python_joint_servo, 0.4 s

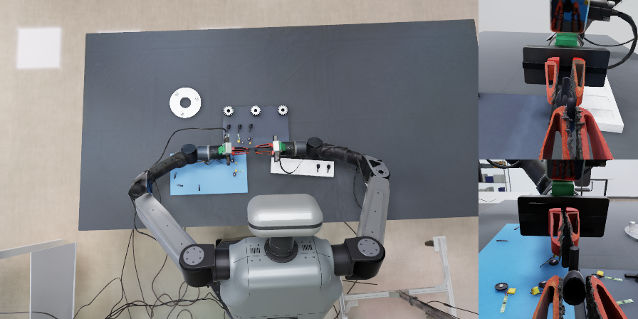R joints 2 150 -93 91 -31 -133, 392 26 92, 1 100 0, 100 -1 2, 13. L joints -2 139 -91 -89 41 129, 389 76 101, 0 -100 -1, -100 0 1, 5. Camera 170 116 1482, 13 -1 -99, -4 -100 0
right.servo_j([0.028, 2.623, -1.623, 1.596, -0.547, -2.318])
right.gripper.move(0.013)
left.servo_j([-0.043, 2.432, -1.587, -1.557, 0.722, 2.255])
left.gripper.move(0.005)

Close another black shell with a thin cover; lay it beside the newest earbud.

right.servo_j([0.029, 2.632, -1.620, 1.601, -0.538, -2.324])
right.gripper.move(0.000)
left.servo_j([-0.053, 2.434, -1.575, -1.561, 0.712, 2.257])
left.gripper.move(0.000)
